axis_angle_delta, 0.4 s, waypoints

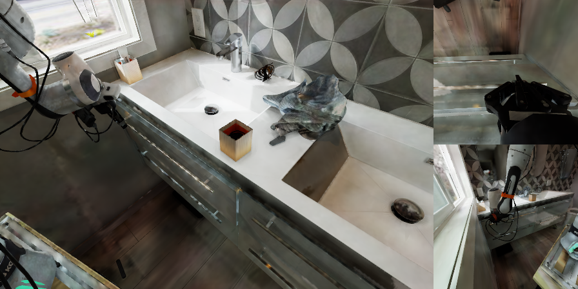R 544 219 -122, 22 -3 -98, 30 95 3, 0. Camera 118 -495 448, 61 36 -71, 46 -89 -6

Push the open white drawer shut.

position: 1.5 -1.4 -0.6; rotation: -0.67 0.41 0.62 2.6; gripper: 0.0
